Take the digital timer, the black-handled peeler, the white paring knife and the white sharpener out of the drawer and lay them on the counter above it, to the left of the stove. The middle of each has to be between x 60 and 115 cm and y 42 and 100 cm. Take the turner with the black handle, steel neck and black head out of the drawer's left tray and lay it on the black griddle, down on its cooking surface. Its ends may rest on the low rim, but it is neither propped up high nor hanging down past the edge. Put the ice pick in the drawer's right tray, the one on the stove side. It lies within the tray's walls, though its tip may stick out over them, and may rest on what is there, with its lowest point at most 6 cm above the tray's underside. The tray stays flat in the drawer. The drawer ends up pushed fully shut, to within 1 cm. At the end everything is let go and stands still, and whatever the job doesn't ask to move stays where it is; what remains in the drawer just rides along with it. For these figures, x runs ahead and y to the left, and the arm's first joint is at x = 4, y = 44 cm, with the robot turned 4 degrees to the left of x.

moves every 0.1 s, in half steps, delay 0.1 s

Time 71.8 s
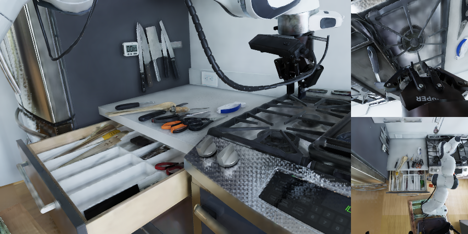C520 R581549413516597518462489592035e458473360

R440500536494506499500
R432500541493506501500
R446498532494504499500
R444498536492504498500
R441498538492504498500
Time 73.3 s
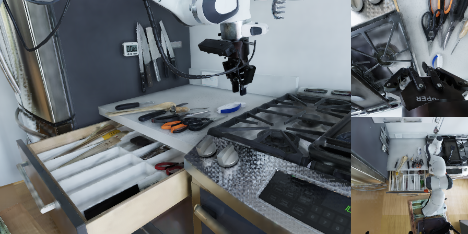C520 R549552443510599511461494592035e444467370

R442496537493504501500
R441498538493504501500
R432498545493504501500
R446496537493504501500
R446494541493504501500
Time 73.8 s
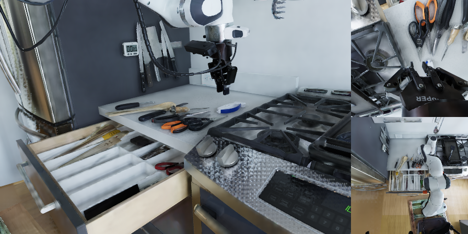C520 R537553453507599509460494592035e441467372

R445494543493504501500
R442494553493504501500
R457494542494504499500
R456496547494504499500
R456500551492504498500
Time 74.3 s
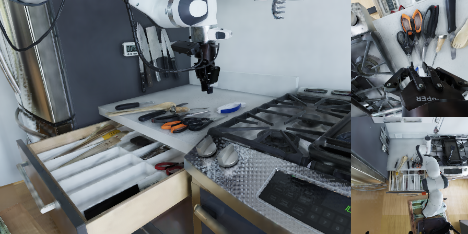C520 R525554462503600507460495591035e438467375

R450504559492504498500
R463506551493504496500
R463512555492504498500
R462518557491504500500
R457520563491504500500
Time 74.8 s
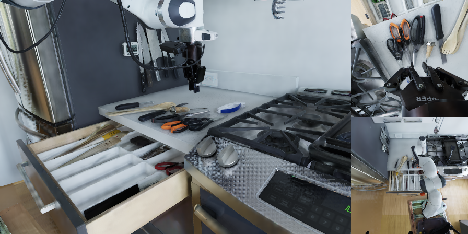C520 R514555472500600505459496591035e435469379

R471518553492504498500
R475526550493504496500
R481530544494506494500
R483534541494506494500
R485532535494506494500
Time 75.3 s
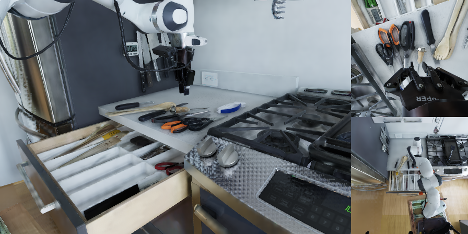C520 R505559480497600502458497591035e435474383

R494522528496504495500
R502520522497504494500
R508518515497506494500
R509520512497506494500
R507520513497506494500
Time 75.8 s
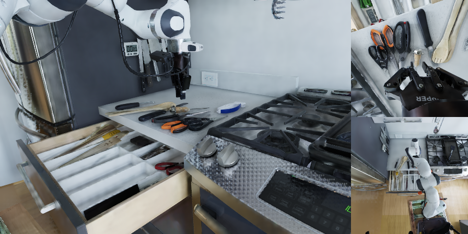C520 R502564483497600501459498591035e435477386

R506520515499504493500
R508520515499504493500
R509520516499504493500
R510516515500504491500
R512510516500506491500
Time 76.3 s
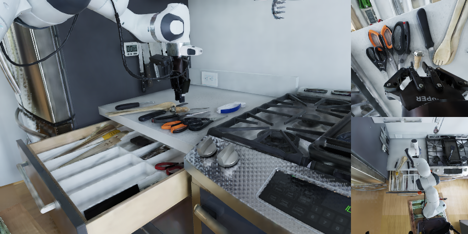C520 R501567484496600500458499591035e435478387

R512506516500506491500
R513504514500506491500
R513502514500504491500
R513502514500504491500
R509502512501504494500
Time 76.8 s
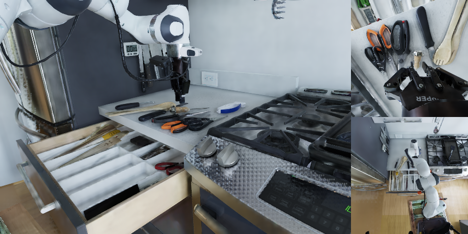C520 R501568484497600500459499591035e435479387

R507502508
R504502505
R504500500
hold
hold
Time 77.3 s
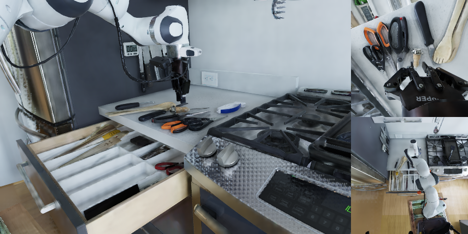C520 R502568486500600500461500592035e435480388

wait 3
R507508504500504500500
R513518509500510500500
R513526509500510500500
R510534510500508500500
R507534508
R502530508
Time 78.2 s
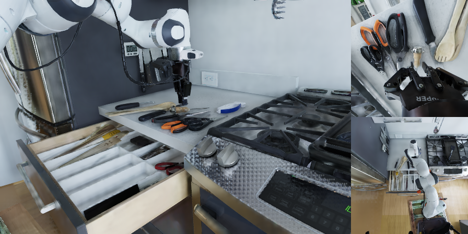C520 R504571486500600500465500594035e436482389

R501524507
R499520506
R499518506
R497520505
R497516505
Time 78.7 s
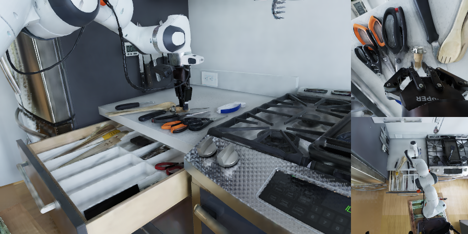C520 R505576487501600499465501594035e436484390

R497512505
R495506504
R495502504
R495500504
R495500504
R495502504
R495502504
R496502503
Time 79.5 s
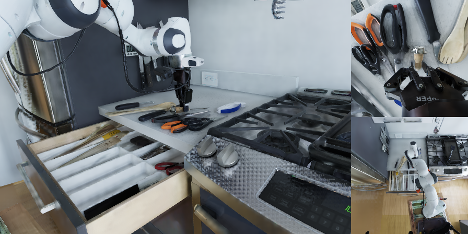C520 R505578487501600500465501594035e436485390

R496502503
hold
R498500499499500502464
R500500500500498500464
R501500498500498500467
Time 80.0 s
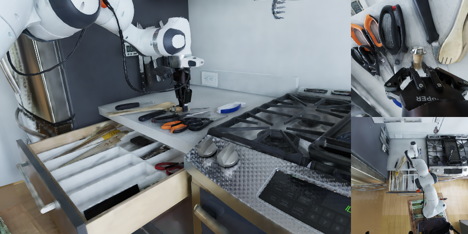C520 R504578487500600500466500594029e436485391

R501500498500498500475
R501500498500498500475
R501500498500498500475
hold
hold
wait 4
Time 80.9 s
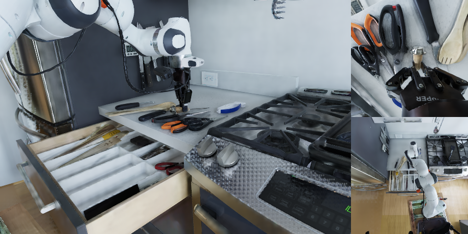C520 R504578487500600500465500594025e436485390

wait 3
R498480499
R498462499
R496434498
R496410495
R475392466497498501490
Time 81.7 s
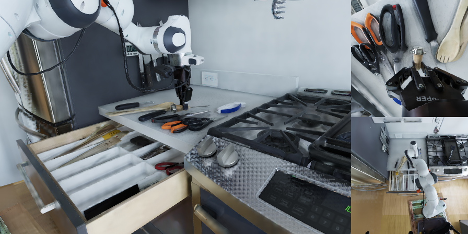C520 R505575488501600502465499594024e436484390

R459386441496496503490
R441414416495492502490
R426444396493490501490
R419472385493490501490
R432488404494492499490
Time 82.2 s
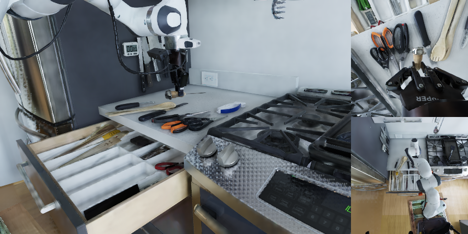C520 R500560482499600502462498592024e432472383

R433494402496492498490
R433494400496490498490
R432492395497490496490
R442488410499492497490
R440486409499492497490
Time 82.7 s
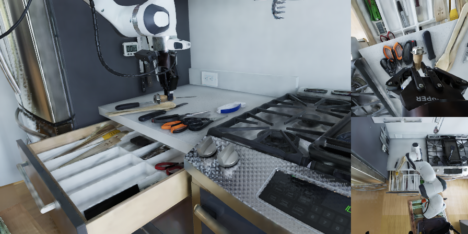C520 R489560469499600500457499590024e426460373

R438486405499490497490
R433488400499490497490
R444488415499492497490
R440488413501492498490
R439488410502490496490
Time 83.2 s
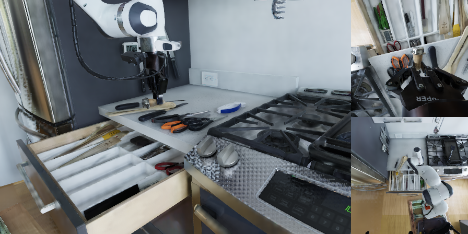C520 R480560457499600500452500588024e420451362

R436490404502490496490
R445488418502492496490
R443488417501492498490
R441488416501490498490
R436490408502488496490
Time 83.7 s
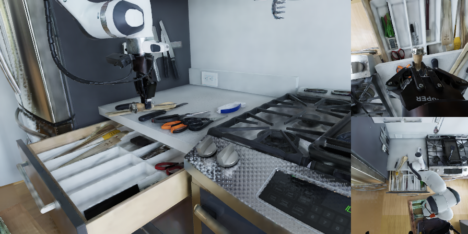C520 R471560444498600500448500585024e415446350

R448490424502492496490
R445488420502492496490
R443488417502492496490
R439488410502490496490
R450490425504492497490
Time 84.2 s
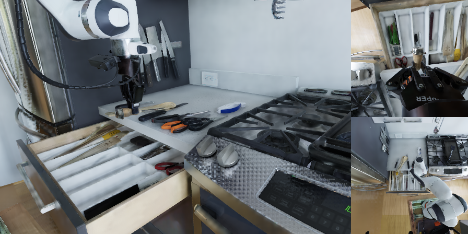C520 R462560432498600499443500582024e411442338

R448496424504490497490
R445502420504490497490
R440510413504488497490
R452506429504490497490
R457520433505492496490
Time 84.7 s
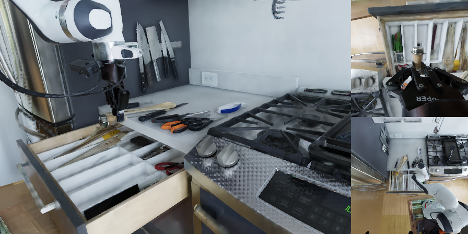C520 R452561419498600498438500578024e406441325

R459534437505492496490
R462540443504492497490
R468556451502494496490
R474568461
R481560472
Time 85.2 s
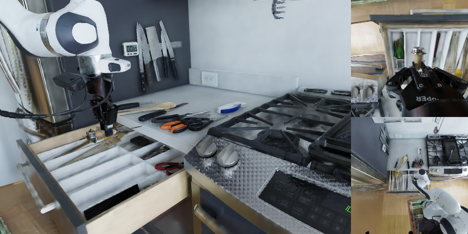C520 R445569410499600499435500576024e404441319

R488570480
R497580489
R501572494
R502582496
R504590497
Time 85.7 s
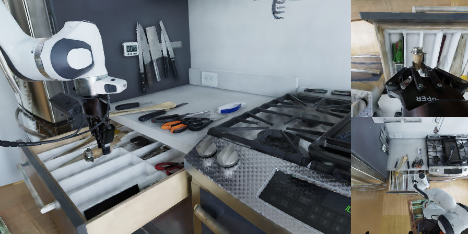C520 R443582407500600501434499575024e406441325

R504580500
R503586499
R502590501
R501578503
R499576502
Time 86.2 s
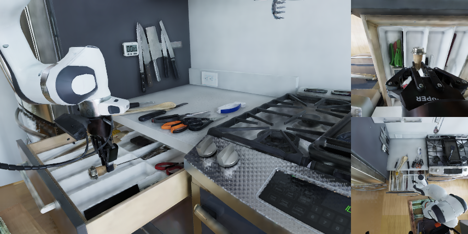C520 R443596407501600501434500575024e411443340

R501568503
R503554506
R504548509
R503542511
R503536511
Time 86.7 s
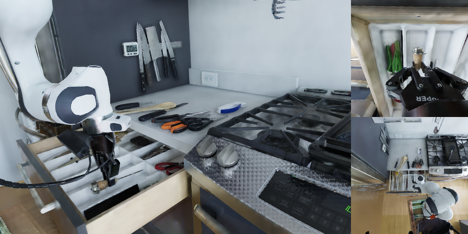C520 R443607406500600500434500575024e415446353

R504530509
R507526508
R510522507
R510520507
R509520505
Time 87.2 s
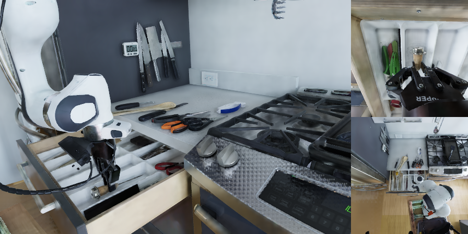C520 R442612406500600500434500575024e416449359

R509518505
R507516504
R506512506
R506508506
R508504507502502501515
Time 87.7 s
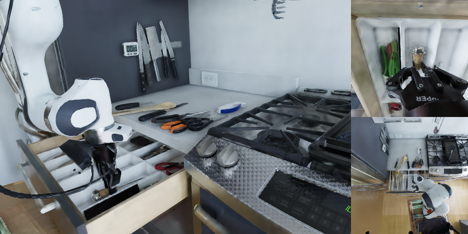C520 R442615406500600500434500575024e417451362

R508502507502502501515
R509502505500502500515
R507502504500502500509
hold
hold
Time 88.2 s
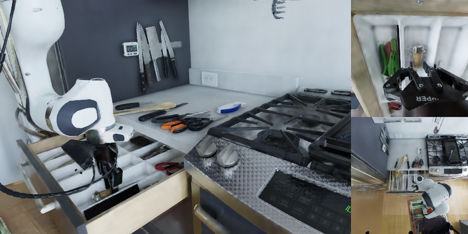C520 R443615407500600500434500575040e418451363

hold
hold
hold
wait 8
R498476499
R498456499
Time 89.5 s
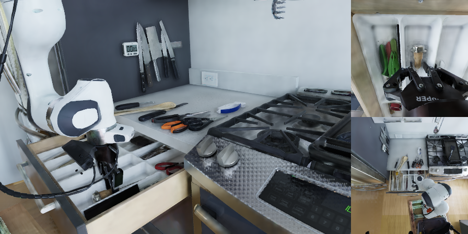C520 R444615407500600500435500576040e418451362

R496428498
R494404499
R506382497500500500540
R520368493498502499540
R546394486497502496540
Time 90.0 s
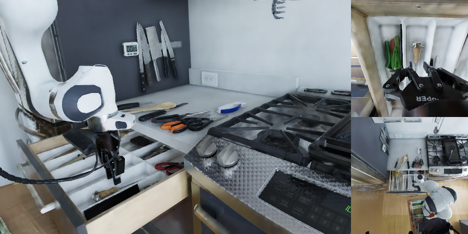C520 R446605408500600499433501574047e415447353

R568424484495502493536
R584456484491502491527
R592486486488504489518
R596506491486504488509
R592518493485502490500
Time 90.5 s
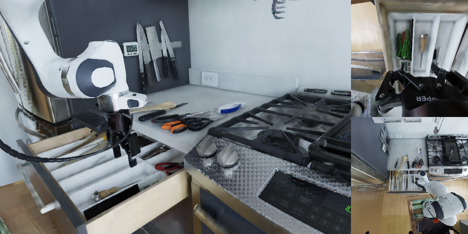C520 R459592407504600497433504574087e414443342

R574540494488502493500
R554554497489502494500
R538560498493500496500
R530558500496498495500
R524542502
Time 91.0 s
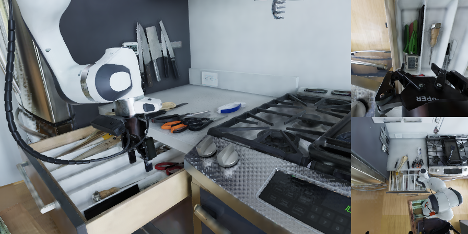C520 R469598406506600492435510575087e418446350

R518534501
R514528503
R512524502
R510524503
R508524502
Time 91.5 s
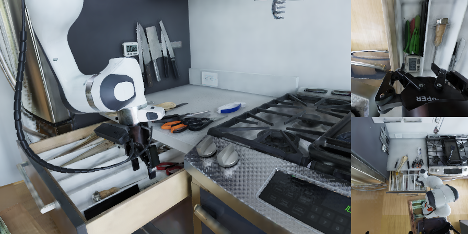C520 R470604406507599491434511575087e421449356

R508526502
R506524501
R505518503
R505512503
R504508505
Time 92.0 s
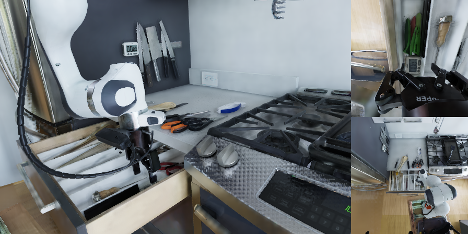C520 R471607406507599491434512574087e422450359

R504504505
R503504504
R501504503
hold
hold
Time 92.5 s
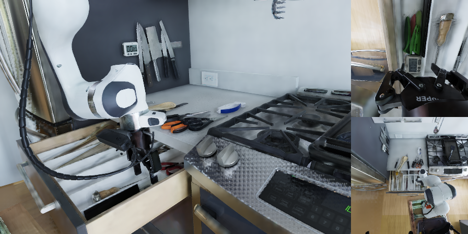C520 R471608406508599492434511575087e423451360

hold
hold
hold
R501510498
R504522497
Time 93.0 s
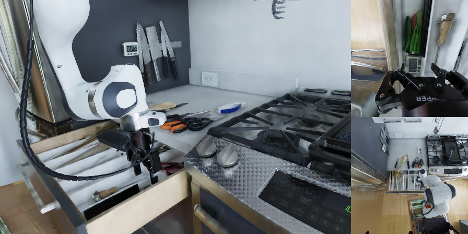C520 R471608406508599491434512574087e423451360

R505532496498502499500
R505538496
R505540498
R505538498
R504528500
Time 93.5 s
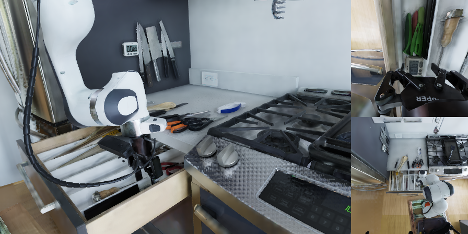C520 R472613406508599491434512574087e425454364

R504522502
R501518503
R500500500500500500500
hold
hold
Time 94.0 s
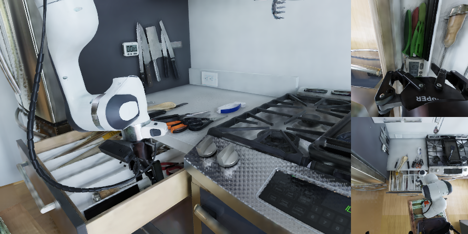C520 R472616406508599491433512573087e427456367

hold
R501502498
R501506498498502499500
R501510498
R501514498496502498500
R501516498
R501520498
R502520496
R501520498
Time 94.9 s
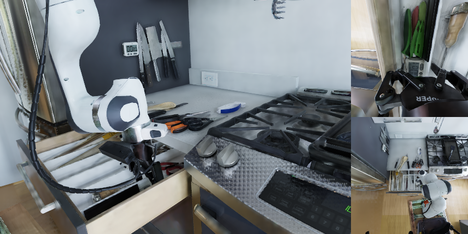C520 R472618406508599490433513573087e427457368

R501516498
R501510498
R503506499
R503504499
hold
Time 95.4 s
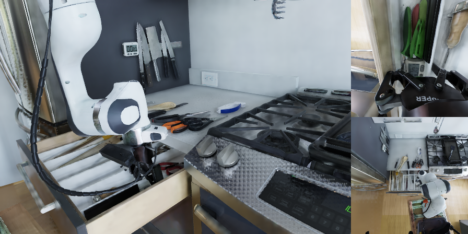C520 R472619406508599490433513573087e428458369

hold
hold
hold
hold
hold
hold
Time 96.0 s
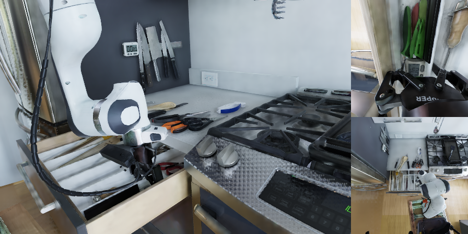C520 R472620406509599489434514574087e427458370

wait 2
R497500505502504501500
R493502510504508502500
R493502510504508502500
R490502515505510503500
R485504519507512504500
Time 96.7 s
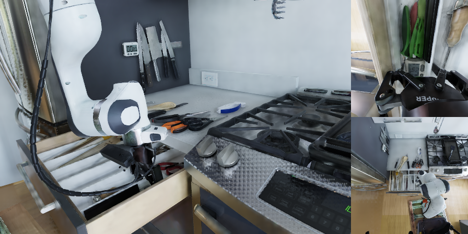C520 R472620406509599490436514575087e427458370

R485504519506510506500
R484504521508512507500
R485504519508512507500
R486504517508512507500
R487504516506508506500
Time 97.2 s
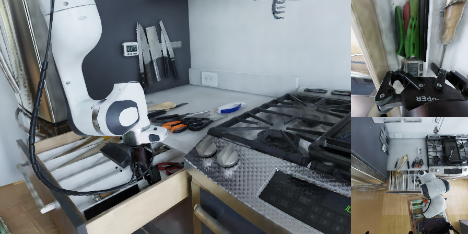C520 R471620408507599492440511579087e428459370

R486504513504504505500
R484504512
R484504512
R484502512
R484502512
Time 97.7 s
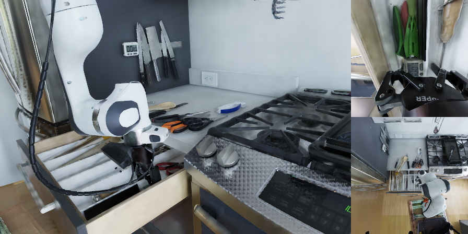C520 R471620408506600493443509581087e429459370

R485502510
R486502509
R489502508
R493502505
hold
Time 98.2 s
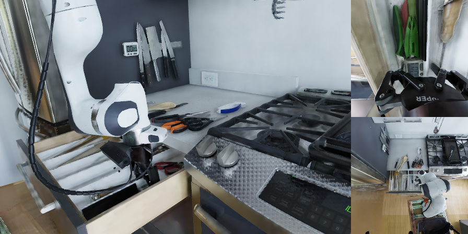C520 R470620410505600494442508581088e429459370

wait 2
R494500499
R489498499
R487498495
R481496492
R477496488
R475496484
R470496479
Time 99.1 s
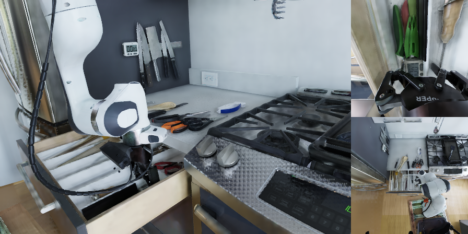C520 R470621410505600494442508581088e429459370

R465494476
R462494473
R461492472
R462490473
R460490469
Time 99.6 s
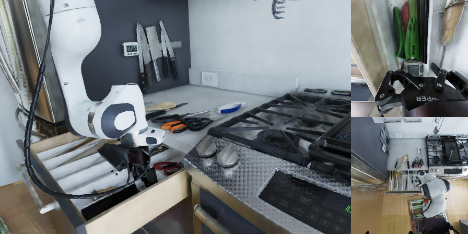C520 R468621408506600495442507581088e429459370

R458490468
R458488468
R463488471
R468488476
R472488480
